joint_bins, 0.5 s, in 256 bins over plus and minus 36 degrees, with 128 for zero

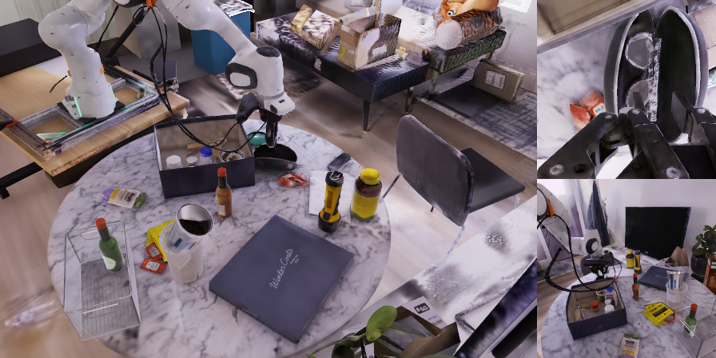R joints 22 45 0 -92 0 142 -11, 649 270 90, 4 2 -100, -54 84 -1, 32. Camera 1427 -648 972, -50 57 -65, 75 66 0

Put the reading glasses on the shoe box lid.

128 135 128 131 128 132 128 91
